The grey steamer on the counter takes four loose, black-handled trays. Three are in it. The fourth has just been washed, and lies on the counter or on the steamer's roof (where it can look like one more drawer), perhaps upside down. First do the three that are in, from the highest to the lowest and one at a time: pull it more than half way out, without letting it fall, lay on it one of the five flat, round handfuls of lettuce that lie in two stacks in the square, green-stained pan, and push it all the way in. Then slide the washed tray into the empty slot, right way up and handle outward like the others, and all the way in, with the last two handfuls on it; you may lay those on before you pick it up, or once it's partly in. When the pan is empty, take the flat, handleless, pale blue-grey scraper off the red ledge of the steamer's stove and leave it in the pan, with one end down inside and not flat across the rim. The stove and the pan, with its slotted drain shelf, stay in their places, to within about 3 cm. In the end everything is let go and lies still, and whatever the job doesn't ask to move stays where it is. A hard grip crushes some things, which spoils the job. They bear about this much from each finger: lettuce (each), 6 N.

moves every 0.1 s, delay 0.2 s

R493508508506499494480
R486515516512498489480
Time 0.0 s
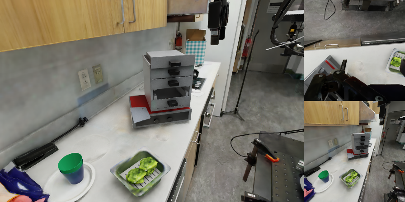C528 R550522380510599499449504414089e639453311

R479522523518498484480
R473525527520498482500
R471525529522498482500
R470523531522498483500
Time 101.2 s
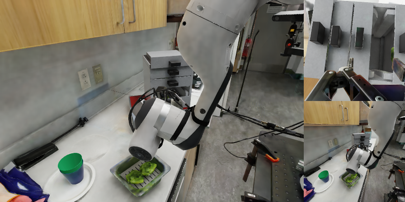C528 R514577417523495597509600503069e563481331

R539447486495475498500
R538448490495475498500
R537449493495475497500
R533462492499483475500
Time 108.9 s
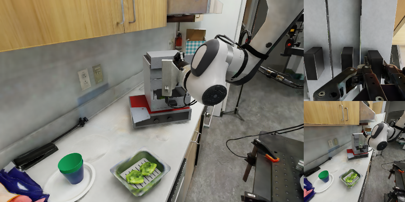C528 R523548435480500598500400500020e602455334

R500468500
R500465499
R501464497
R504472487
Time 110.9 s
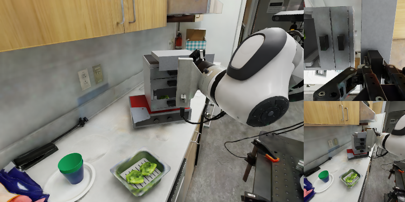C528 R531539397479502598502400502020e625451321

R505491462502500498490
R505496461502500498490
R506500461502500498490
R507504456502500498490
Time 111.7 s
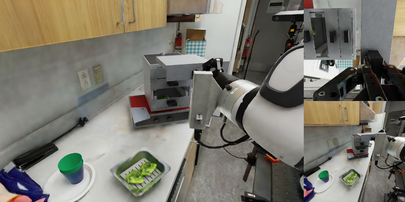C528 R536541375479502598501400502020e628451317

R500524469
R497517478498500521490
R494509487493501544490
R493502492489502561490
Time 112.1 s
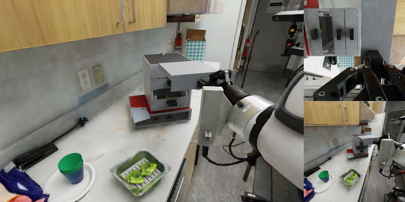C528 R539547367478502598503400502020e624451316

R492499493487502569490
R492498493486502572490
R492498493486502573490
R492498494486502574490
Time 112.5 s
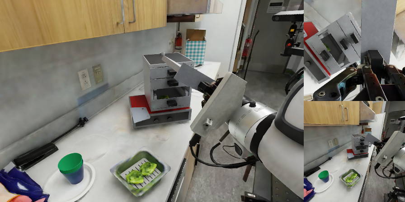C528 R539549366478501598565426515020e621451315

R492498494486501574490
R492498494485501575490
R492498495485501575490
R492497495485501575490
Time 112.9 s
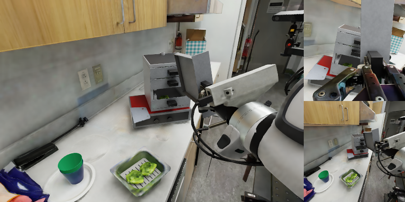C528 R539549366479501598597485521020e621451315

R492497496485501575490
R492496496485501576490
R493495496485502576490
R494510497489502559490
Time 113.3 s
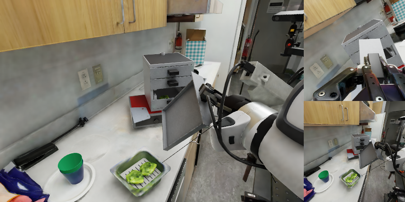C528 R539550366478501598579560517020e621451315

R495525498492502542490
R496536498495502527490
R495547498497502519490
R493552498498502516490
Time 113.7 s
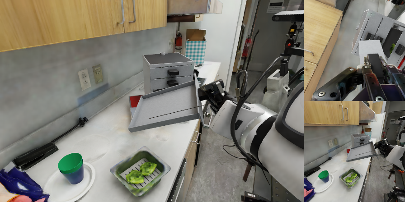C528 R540554366479501598529596505020e616452315

R490552498499501515490
R488551499499501514490
R487548500500501512490
R487543502500501511490
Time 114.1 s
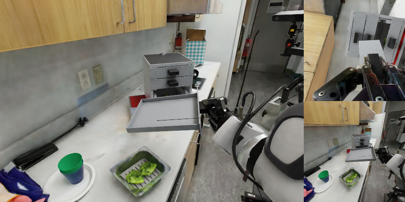C528 R541567366480502598513599501020e600455315

R488536503500501509490
R489529506501500507490
R489522509501500505490
R490516510502500503490
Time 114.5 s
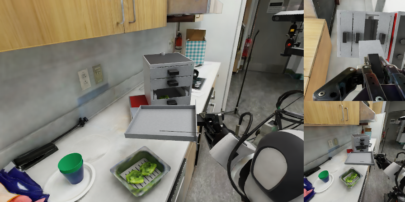C528 R540577366480502598505600499020e586461315

R490513509502500502490
R491511509502500502490
R491511508502500502490
R492511508502500502490
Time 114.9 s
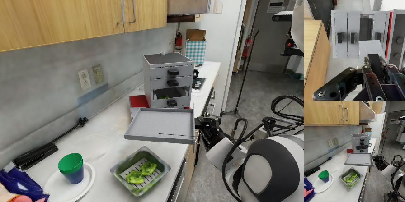C528 R540582368480502598502600498020e581464316

R492511508
R492509506
R493508505
R493506503
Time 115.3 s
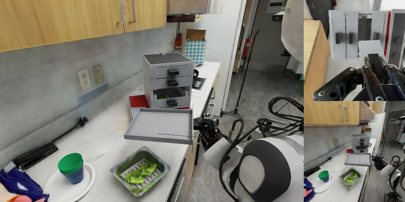C528 R539583370481502598502600498020e579465317

R493504503
R493504503
R493503503
R494504502
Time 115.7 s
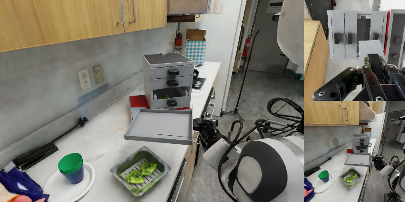C528 R539584370481502598502600498020e577466317

R496504501
R498502499
R499500498
R499498498
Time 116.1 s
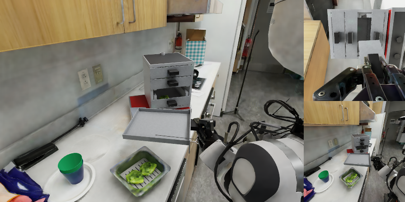C528 R537586371481501598501600499020e575468318

R500497498
R500497499
R501497499
R501497500
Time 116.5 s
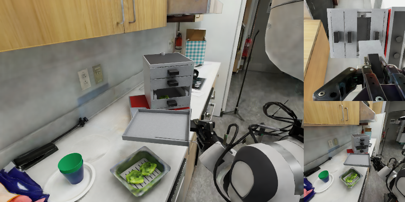C528 R537586371481500598501600500020e574469317

R501497500
R502497501
R502497500
R503497501500508501490
R504497501500516501490
R506498501500523501490
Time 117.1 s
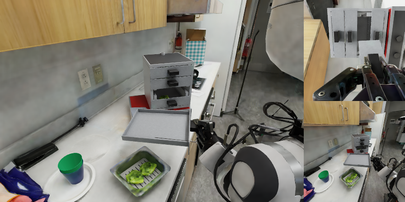C528 R537586371481500598501600500020e574469317

R504500500500527500490
R503504499500528498490
R503508500500529497490
R504512500500529497490
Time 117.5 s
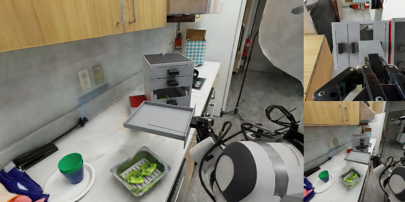C528 R539582371499500600496600500020e573469317

R505513501500530497490
R505514501499530496490
R505514501499531496490
R504513501498531496490
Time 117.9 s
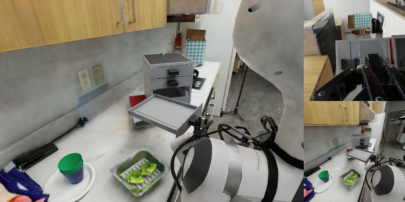C528 R540582371525499597494600503020e569473318

R504513501498531497490
R504513501497530497490
R504513501497530497490
R503513502497530497490
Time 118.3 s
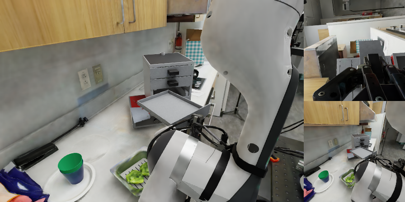C528 R541582372550499586494600505020e563479321

R502514504497531497490
R499514507497524497490
R498515508497517497490
R498515508496512497490
